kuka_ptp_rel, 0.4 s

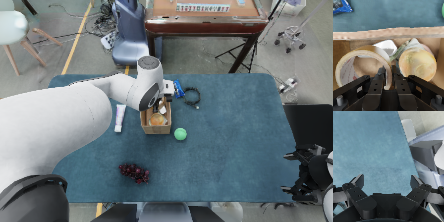R joints -13 -41 -9 -154 -5 112 49, 300 -373 307, -2 3 -100, -93 37 2, 85. L joints -8 33 -12 -106 9 138 16, 604 46 79, -2 0 -100, -100 -9 2, 10. Camera 293 -19 765, 39 1 -92, 3 -100 0

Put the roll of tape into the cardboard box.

L: PTP_REL {A1 -0.54, A2 0.96, A3 0.52, A4 0.07, A5 0.63, A6 0.98, A7 -0.75}
L: GRIP(27.7)
